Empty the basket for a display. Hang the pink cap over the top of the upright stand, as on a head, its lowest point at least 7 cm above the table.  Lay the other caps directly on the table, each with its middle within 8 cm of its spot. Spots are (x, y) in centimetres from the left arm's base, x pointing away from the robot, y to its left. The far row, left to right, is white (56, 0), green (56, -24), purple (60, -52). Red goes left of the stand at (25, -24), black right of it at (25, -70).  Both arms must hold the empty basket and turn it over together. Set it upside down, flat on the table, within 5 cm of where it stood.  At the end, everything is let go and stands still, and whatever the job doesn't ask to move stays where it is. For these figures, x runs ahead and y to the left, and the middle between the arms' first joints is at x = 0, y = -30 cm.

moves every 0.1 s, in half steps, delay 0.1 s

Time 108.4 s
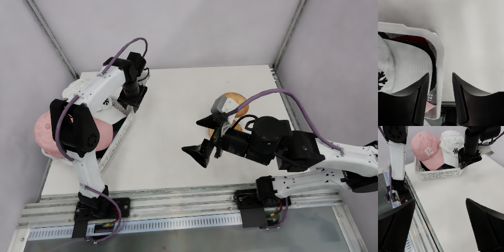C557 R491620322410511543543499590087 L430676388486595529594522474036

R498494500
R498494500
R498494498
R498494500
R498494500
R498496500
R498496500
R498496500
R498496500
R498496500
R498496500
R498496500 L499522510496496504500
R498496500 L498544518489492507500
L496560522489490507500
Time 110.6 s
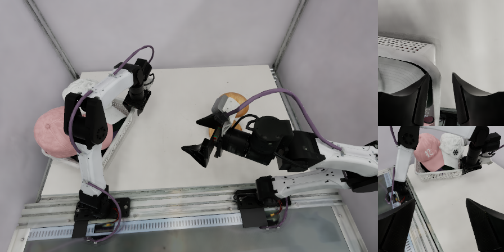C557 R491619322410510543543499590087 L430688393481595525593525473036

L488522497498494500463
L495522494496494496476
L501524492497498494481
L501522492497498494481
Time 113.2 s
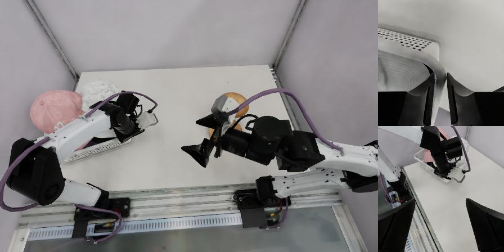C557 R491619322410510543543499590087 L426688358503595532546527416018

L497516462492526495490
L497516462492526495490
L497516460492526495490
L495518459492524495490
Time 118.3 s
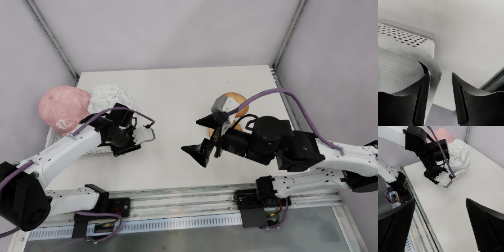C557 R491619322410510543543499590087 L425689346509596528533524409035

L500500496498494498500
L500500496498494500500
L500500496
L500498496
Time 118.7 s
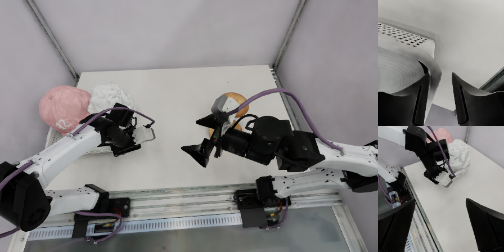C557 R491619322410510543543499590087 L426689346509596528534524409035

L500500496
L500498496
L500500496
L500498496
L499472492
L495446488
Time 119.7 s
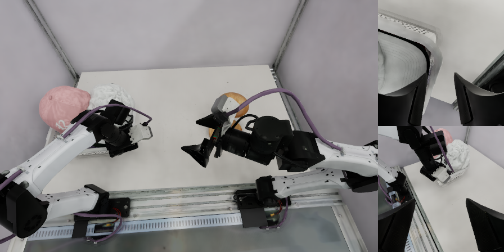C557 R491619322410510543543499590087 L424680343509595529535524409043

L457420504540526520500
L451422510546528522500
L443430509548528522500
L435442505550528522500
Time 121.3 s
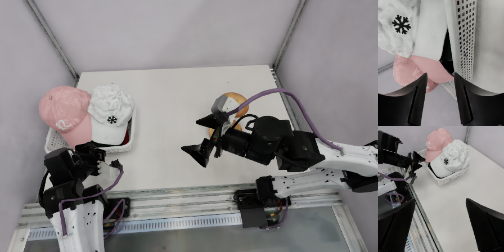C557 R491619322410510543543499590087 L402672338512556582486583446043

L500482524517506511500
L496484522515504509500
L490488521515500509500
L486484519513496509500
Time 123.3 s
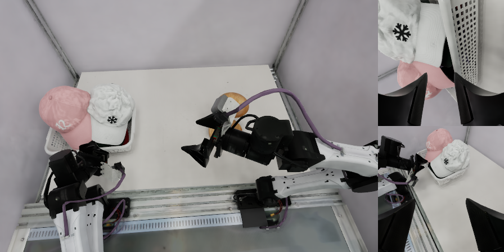C557 R491619322410510543543499590087 L404675340514553584482585450043

L493476513510500505500
L491476513510498505500
L493476513510500505500
L493476513510500505500
L493476513510500505500
L493476513510500505500
L493476513510500505500
L493478511510500505500
L493480511508500505500
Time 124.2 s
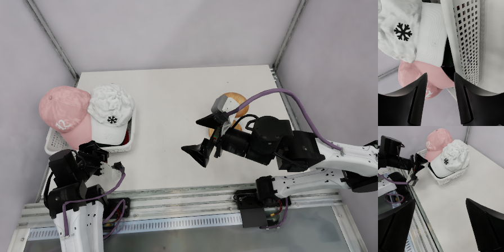C557 R491619322410510543543499590087 L403674341514552584481585451043

L493482509508500505500
L495482510508500505500
L495482510508500505500
L495482510508500505500
L495482510508500505500
L492492525508498503500
L488500541510496503500
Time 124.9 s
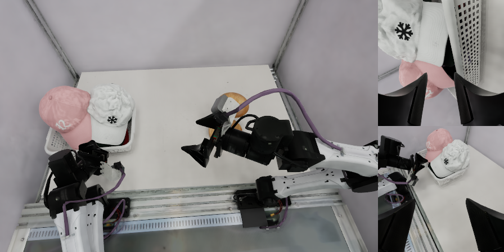C557 R491619322410510543543499590087 L403674341513551585481585452043

L485512553508494501500
L483518555508490499500
L481508557510488499500
L483498559512488501500
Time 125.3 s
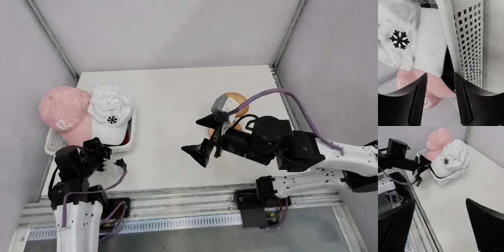C557 R491619322410510543543499590087 L404678348516550585480586453043

L487494557508488501500
L489488557506488501500
L488486543508488501500
L486488527506488501500
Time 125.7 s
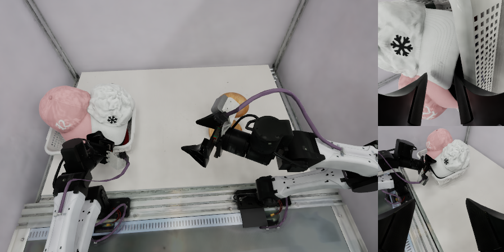C557 R491619322410510543543499590087 L405678355516549586479586454043

L485492515506488499500
L485494509504490498500
L487492511508490499460
L489490511512492499460
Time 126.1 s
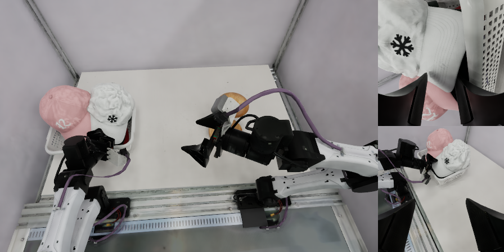C557 R491619322410510543543499590087 L404678357514548586481587455038

L491486513516494499467
L492516501504494494480
L494520499503494494481
L496516500503496494482
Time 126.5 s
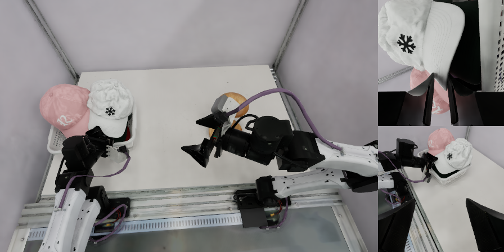C557 R491619322410510543543499590087 L404673360514538591479591465018

L496512500504496494482
L496512500504498494490
L496512500506498497490
L496510500506498497490
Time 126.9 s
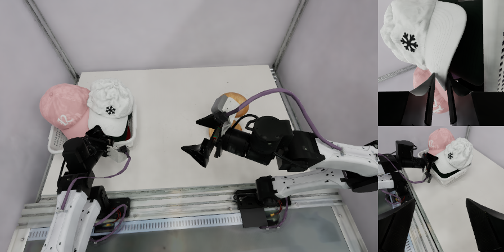C557 R491619322410510543543499590087 L404672360514532594480594472015

L498482502514498495490
L500452504523500494490
L500428504529500494490
L500416502533500495489
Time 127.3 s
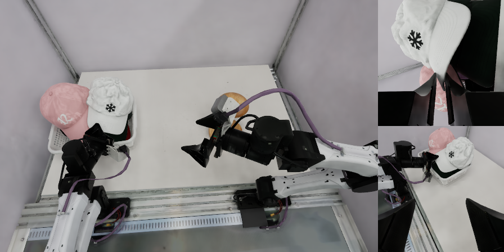C557 R491619322410510543543499590087 L405667361516523596479596481010

L500404500533500495491
L498390500535500495493
L499370516529498494495
L499348534522496496500
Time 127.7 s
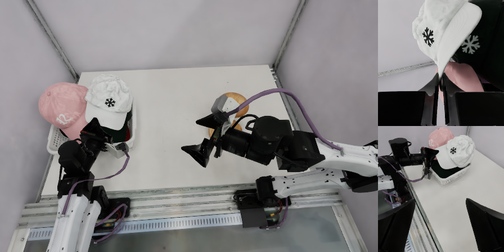C557 R491619322410510543543499590087 L407658361520510598480598494003

L497364532520494498500
L492386519522494498500
L486420501524490498497
L485432493522490498497
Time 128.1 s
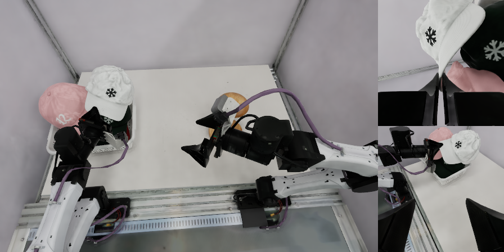C557 R491619322410510543543499590087 L409649367522511597481598493003

L484434495522490498497
L486436497520492498497
L486438497520492498497
L488440497520492500497
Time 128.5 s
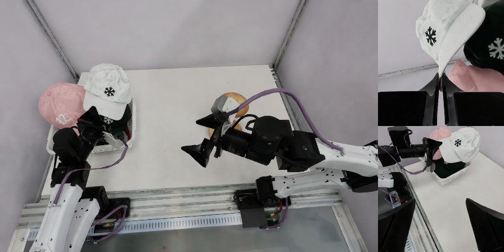C557 R491619322410510543543499590087 L408647366521509597481598495003

L488440497520492500497
L488440497520492500497
L486440497520492500497
L486440497520492500497
L486440497520492500497
L488440497520494500497
L488440497520494500497
L490442497518494500497
L490444497518494500497
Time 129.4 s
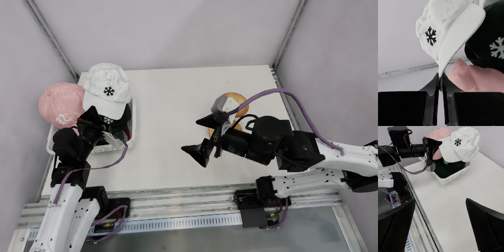C557 R491619322410510543543499590087 L408647366521508597481598496003

L490444497518494500497
L490444497518494500497
L490444497518494500497
L490446497516494499497
L492446497516494499497
L492446497516496499497
L492446497516496499497
L490446497516494499497
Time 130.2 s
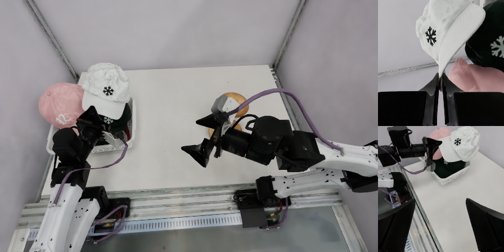C557 R491619322410510543543499590087 L407647366520508598481598496003

L492446497516496499497
L482434523516484495497
L474420550517472491497
L470414564517466489497
L469414576521458486497
L465412575525452484497
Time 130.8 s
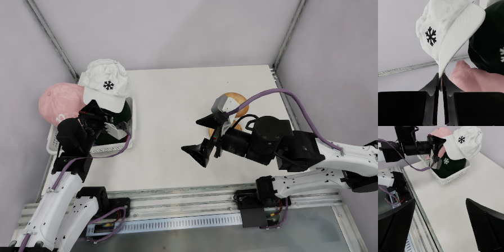C557 R491619322410510543543499590087 L407646374514512598483598491003

L466410563527454484497
L474410566532452483497
L480418567532448479497
L483428557530452480497
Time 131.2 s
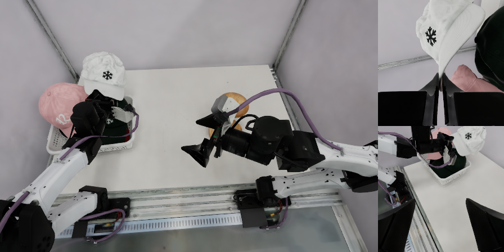C557 R491619322410510543543499590087 L407644386498512599488598487003

L493444560528452478497
L491450557528450476497
L492450551528454476497
L499464554526454474497
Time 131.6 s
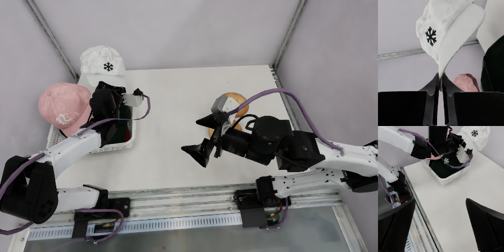C557 R491619322410510543543499590087 L410645399478511597495599488003

L504476550524454474497
L504476549524456474497
L510490553520456474497
L508500551520454476497
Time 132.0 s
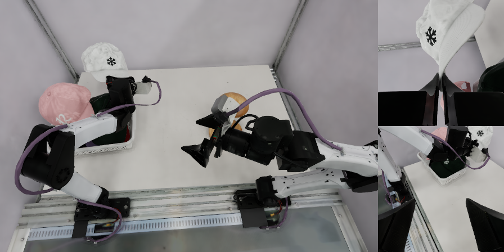C557 R491619322410510543543499590087 L413648407465510593502599490003

L508500549518454475497
L508516551516454477497
L506524549514454479497
L502526546514456481497
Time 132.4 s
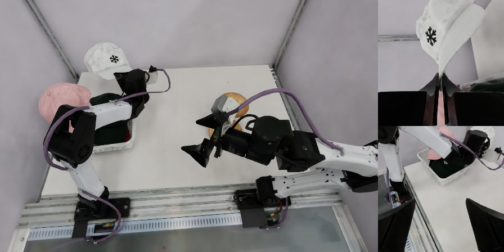C557 R491619322410510543543499590087 L417653418449510585513599496003

L502538544511454483497
L503546540511454485497
L503544536511456487497
L503554530511456489497
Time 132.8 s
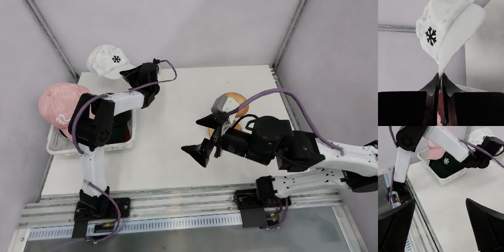C557 R491619322410510543543499590087 L418660427437511577519598502003

L502560522511456493497
L502556518512458495497
L500562504510466497497
L497564494508472499497
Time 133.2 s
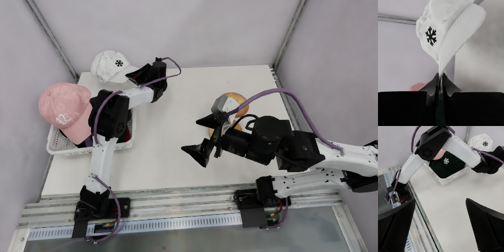C557 R491619322410510543543499590087 L420672434426511566523597509003

L497558486504480498516
L499552486504484496516
L506544482501488492514
L510542481495490488500
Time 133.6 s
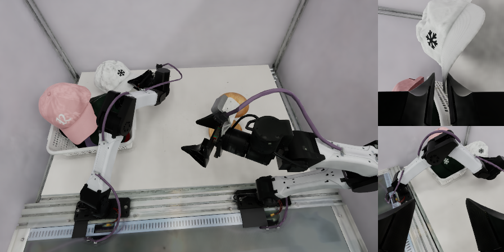C557 R491619322410510543543499590087 L420683433422513562524597510017

L512548477489490483509
L500500500500500500509
L500500500500500500507
L496496500
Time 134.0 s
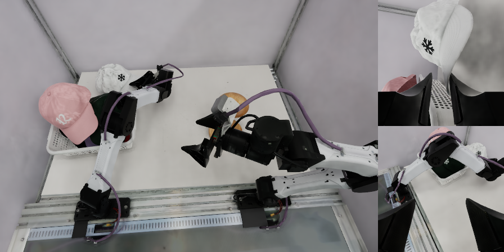C557 R491619322410510543543499590087 L422687433422518561530595510026

L500488500
L498486500
L501498492498496498500
L503508486494494496500
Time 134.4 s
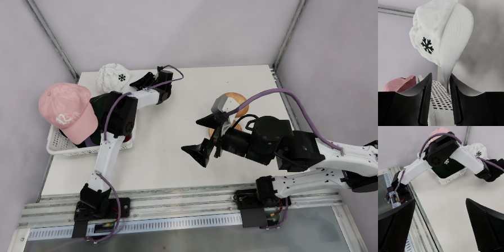C557 R491619322410510543543499590087 L422688433423518561529595509026

L504518476491492493500
L504524472489490493500
L507542468485492491511
L509552471483494489511
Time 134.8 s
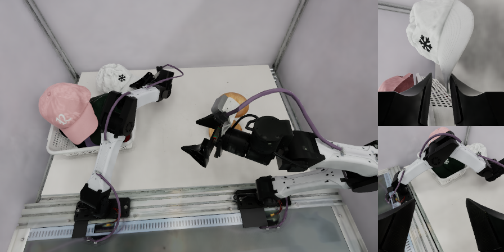C557 R491619322410510543543499590087 L422689431422523558534594508029

L506554472483496489508
L502538478487496493500
L502528482489496493500
L501520486491496493500
